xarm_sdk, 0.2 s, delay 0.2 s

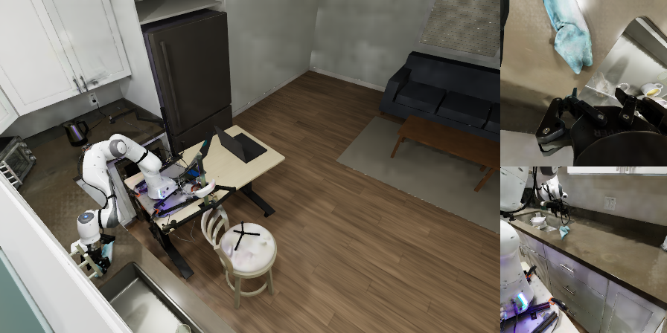R 552 467 99, 25 18 -95, -59 81 -1, 87. Camera 423 1527 1480, -49 -55 -67, -74 67 0
arm.set_servo_cartesian([552.2, 467.3, 99.3, -179.5, 18.0, -143.7])
arm.set_gripper_position(848)

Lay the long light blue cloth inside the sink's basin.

arm.set_servo_cartesian([492.2, 351.3, 114.6, -179.5, 12.8, -132.5])
arm.set_gripper_position(847)
